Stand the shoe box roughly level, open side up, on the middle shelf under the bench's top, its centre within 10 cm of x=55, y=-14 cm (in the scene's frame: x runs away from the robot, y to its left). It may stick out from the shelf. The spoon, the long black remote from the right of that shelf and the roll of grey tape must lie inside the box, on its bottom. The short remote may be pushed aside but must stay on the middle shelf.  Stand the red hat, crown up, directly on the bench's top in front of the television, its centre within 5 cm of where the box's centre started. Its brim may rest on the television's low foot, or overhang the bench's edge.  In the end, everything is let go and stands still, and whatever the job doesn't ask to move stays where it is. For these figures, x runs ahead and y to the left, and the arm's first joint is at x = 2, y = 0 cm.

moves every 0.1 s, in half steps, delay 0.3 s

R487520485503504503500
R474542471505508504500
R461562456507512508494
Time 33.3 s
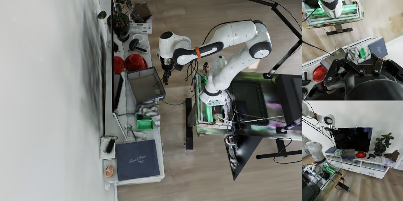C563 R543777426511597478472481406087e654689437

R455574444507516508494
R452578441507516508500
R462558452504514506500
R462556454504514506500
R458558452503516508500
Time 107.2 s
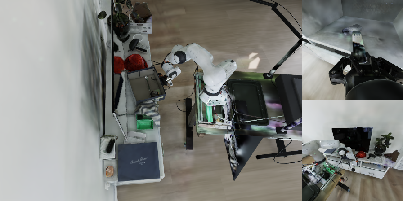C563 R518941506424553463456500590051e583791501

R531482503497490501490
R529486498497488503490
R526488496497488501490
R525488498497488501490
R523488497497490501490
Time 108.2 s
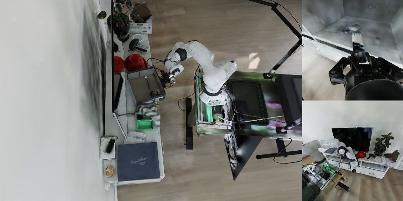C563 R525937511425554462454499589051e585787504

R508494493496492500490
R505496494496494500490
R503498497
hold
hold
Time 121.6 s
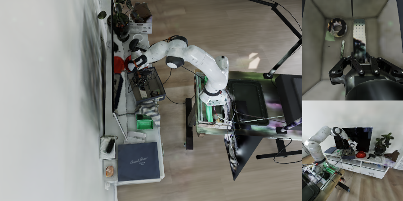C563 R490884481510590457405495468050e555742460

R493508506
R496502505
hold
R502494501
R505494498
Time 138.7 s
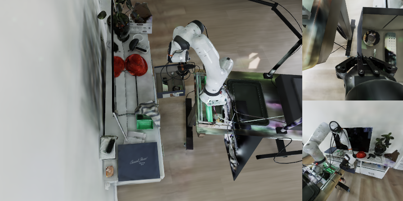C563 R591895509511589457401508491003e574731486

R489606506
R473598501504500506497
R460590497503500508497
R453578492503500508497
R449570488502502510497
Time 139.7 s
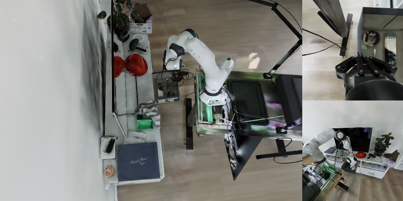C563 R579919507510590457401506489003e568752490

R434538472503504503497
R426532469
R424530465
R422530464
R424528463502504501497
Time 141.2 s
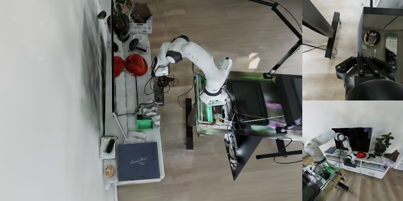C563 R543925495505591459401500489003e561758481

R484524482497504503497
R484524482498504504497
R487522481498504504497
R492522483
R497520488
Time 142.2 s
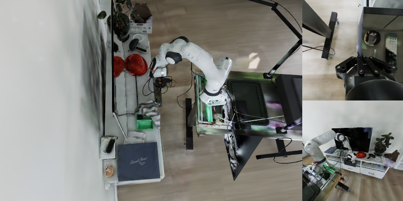C563 R537926493503591458401498489003e560760480

R501512498
R501508503
R501506503
R501504503
R501504503
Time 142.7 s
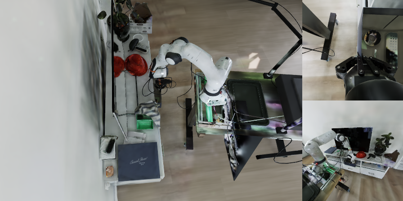C563 R537928491502590457400498491003e560761480

R501504503
R501504503502500501519
R501504503502500501519
R501502503500500500516
R506502501498498499507
R507502499
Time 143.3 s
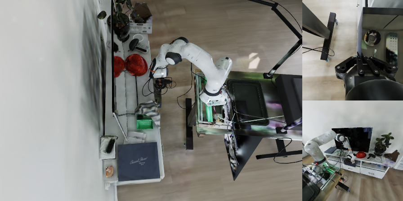C563 R537928492501591458400498492011e560761480

R507502499
R505500498
hold
hold
hold
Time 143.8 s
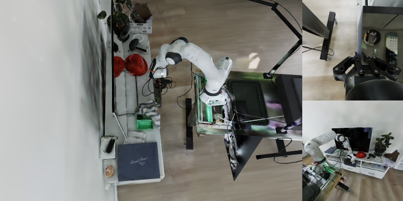C563 R537928492501591458400497491022e560761480

hold
R504474500
R504450500
R508410501
R513374501
R524342504
R535324509
R537360501
R536358503502498496500
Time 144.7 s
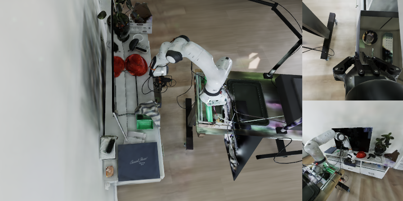C563 R536921494500591458400496492022e561755480

R535356505504498495500
R522346514509496495500
R508334521511494496500
R491328524514494498500
R482328525519494498500
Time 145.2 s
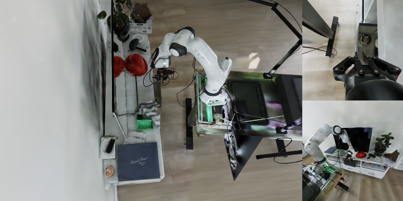C563 R539898500500591459401495490022e566735477

R478332525519494498500
R478338525521494498500
R467358529520496500500
R459376532518496499500
R448414531516496499500
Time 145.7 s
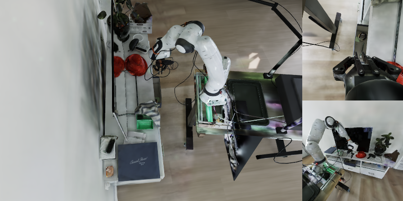C563 R534870510501595469402496483022e573717468

R438444535516496499500
R439470532514498498500
R434492534512498497500
R427510539511498496500
R418522544511498494500
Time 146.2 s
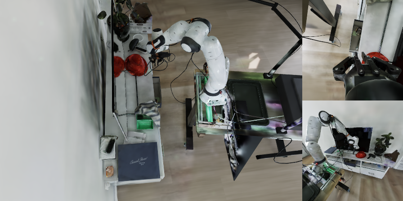C563 R524852518500598480403495478022e579708462

R436522535509500495500
R431526535511500496500
R424524536511500496500
R414524540512498497500
R429520531511498496500
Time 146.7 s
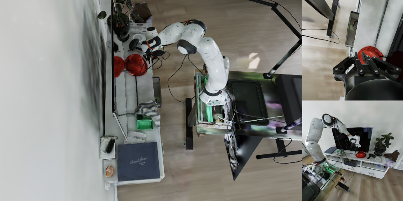C563 R512852525500599485403496475022e573714463

R426522532511498496500
R421524534511500496500
R415522538510500498500
R426520532508500497500
R435520532508500497500
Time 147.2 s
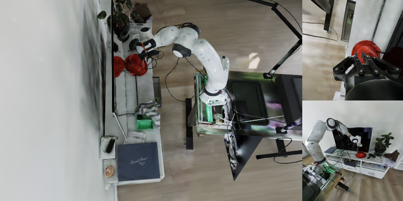C563 R500855531500600491404497472022e567723465

R444518532508500497500
R449514530508500497500
R455512526505502498500
R461510522
R468508518505502498500
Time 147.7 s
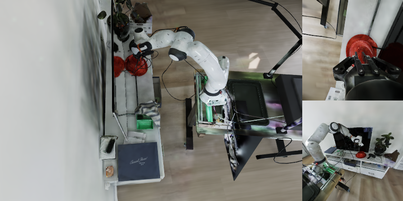C563 R488858536500600496405498470022e562732466

R471506515
R473506512
R474504510
R475504511
R481502509
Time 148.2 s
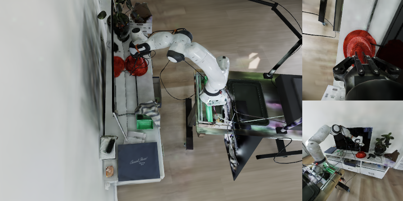C563 R483860540499600498405499468022e560738468

R486502507
R489502504
R493500501
R494500499
R494498499
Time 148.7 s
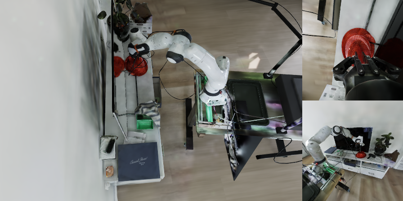C563 R480861541499600498405499468022e559741469

R494498499
R496500498
hold
hold
hold
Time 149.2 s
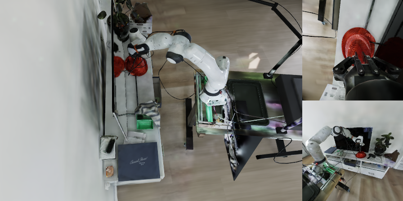C563 R479861542500600499405500470022e559742469

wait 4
R500504500
R502510501
R503514499
R502520501
R502522501
R501520503
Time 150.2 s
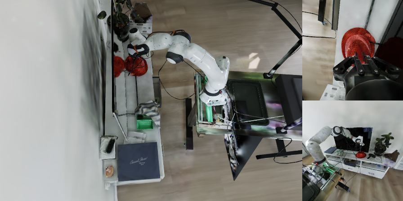C563 R479861541501600499405500470022e559743469

R498520504
R498520505
R495520506
R494520508505500504500
R492522507505500504500
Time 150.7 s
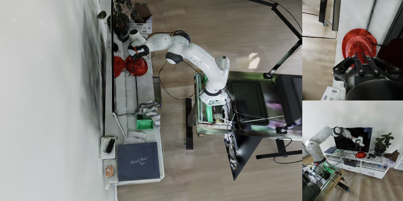C563 R481865540502600498405501470022e558744470

R492522507505500504500
R490522507505500504500
R490522508504500506500
R490520508504500506500
R490522508
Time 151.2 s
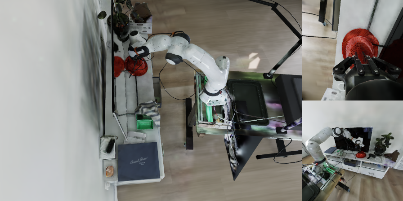C563 R481868540503600498405502470022e558746470

R490522507
R500500500500500500500
hold
hold
hold
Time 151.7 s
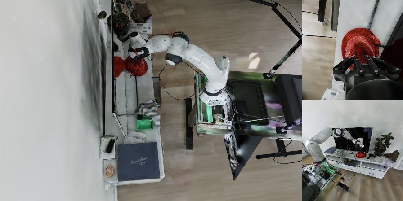C563 R481870540502600499405502470022e558747470

R513502501
R523504502501502503500
R543506502
R560508503503504503500
R580512499
R591514493
R599516481498502504500
R601520471
R595520455497502501500
R587520443
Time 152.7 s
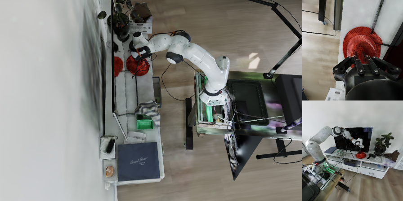C563 R488870542501600501404501472022e559742470

R575520437497502501500
R563520434
R557520438
R550520444
R546520448
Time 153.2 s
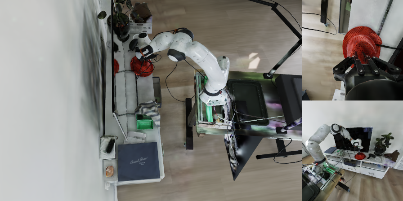C563 R497870539500600502403501474022e561735468

R544520452
R541520453496500500500
R540518455
R539518458
R534518463
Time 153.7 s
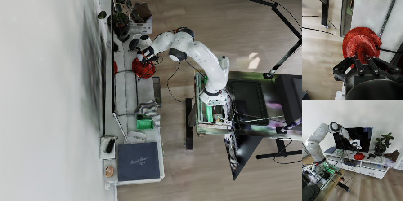C563 R501870535500600501403501475022e562731465

R532518468
R530518472
R529518474
R528518473
R528518473
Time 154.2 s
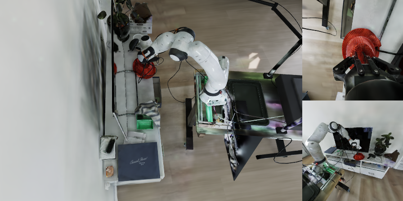C563 R502870532501600501403501475022e562729464

R527518475
R527518475
R534518465
R540518455497502501500
R546518437
R552518425498504499500
R549518417
R543518414
R538518421
R533518436
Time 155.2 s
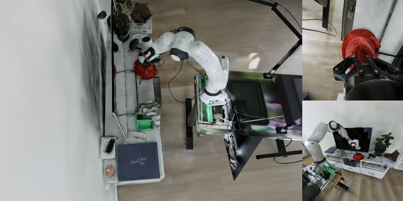C563 R504870528500600501403500476022e563727462

R529518445
R529518452
R529518452
R527518451
R527518451
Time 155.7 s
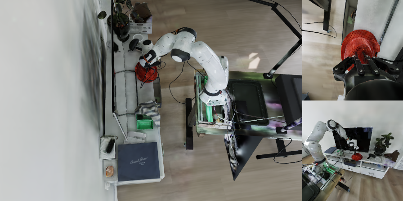C563 R506870520501600500403501476022e564724458

R525518450
R525518454
R525518461
R524518467
R525518470
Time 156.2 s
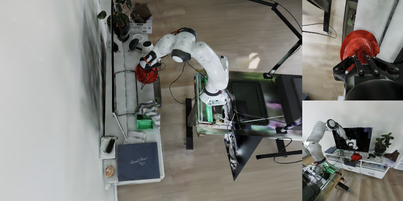C563 R507870516501600500403501476022e564723457

R524518471
R524518471
R524518471
R524518471
R524518471
R525518454
R526518437
R528518409
R530518386
R533518374
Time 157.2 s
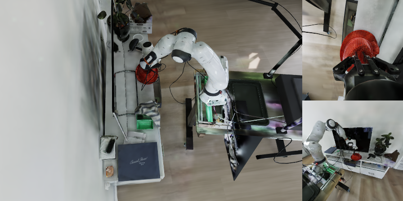C563 R507870515501600500403501476022e564722455

R537518372
R539516375
R542516379
R538516383
R532516387
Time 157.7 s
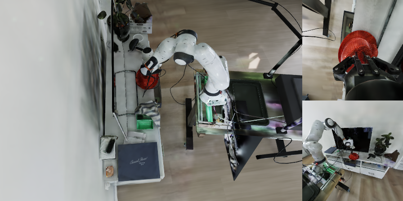C563 R506870499500600500403500475022e565719449

R524516394
R519516401
R518516418
R516516430
R518516442
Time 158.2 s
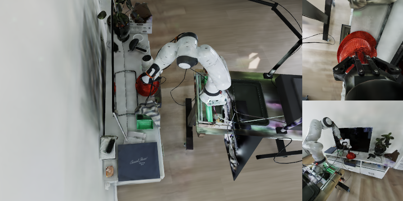C563 R506871480500600500403500475022e566716440

R519516449
R522516462
R524516471
R526516481
R526516486
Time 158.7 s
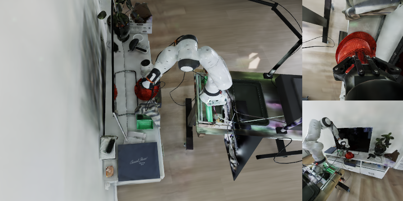C563 R504871470500600500403500476022e567716435

R526516486
R526516486
R526498490
R526482492
R528454495
R529426500
R546392501500504500520
R564368500499502502520
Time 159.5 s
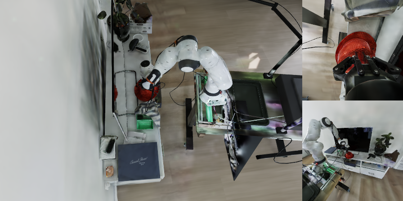C563 R504870468501600500403500476022e568715434

R588356494497502501538
R607350487496502500530
R593390479493502501540
R597392471490504502534
R601392471490502502525
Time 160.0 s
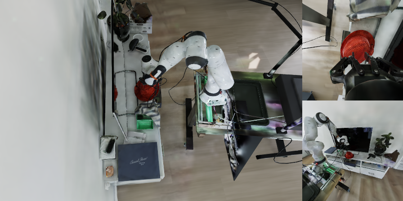C563 R508854471501600503403502476049e578705433

R582416474493502501516
R561444468489502504506
R542472466489502504500
R528490473492502503500
R523500479
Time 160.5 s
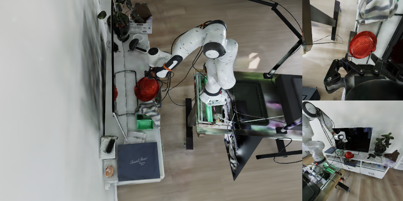C563 R520835472502600504403503477088e600692440

R517500481
R513498486
R508496493
R503494497
hold
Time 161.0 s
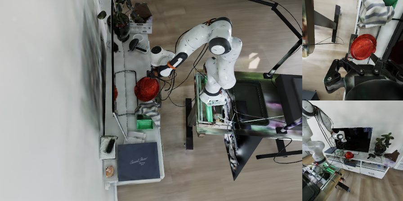C563 R524833469501600501403502477087e606689443

hold
R496500500
R497502503
R497504503
R497504503
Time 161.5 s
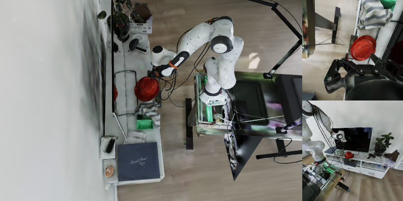C563 R525832468500600500403500478087e609689444

R497504503
R497504503
R497504501
R499504502
R499504502
R499504502
R499504502
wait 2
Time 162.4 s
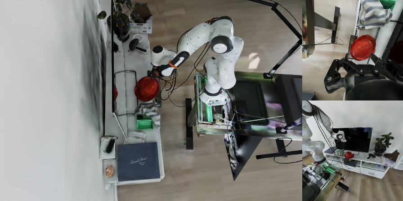C563 R524832468500600500403500478087e609689444

hold
hold
hold
hold
hold
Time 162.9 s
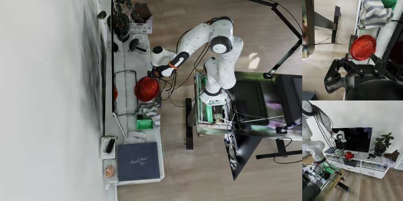C563 R525833468500600500403500477087e608689444

hold
hold
hold
hold
hold
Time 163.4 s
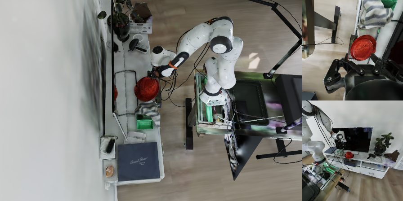C563 R524833468500600500403500477087e608689444

hold
hold
hold
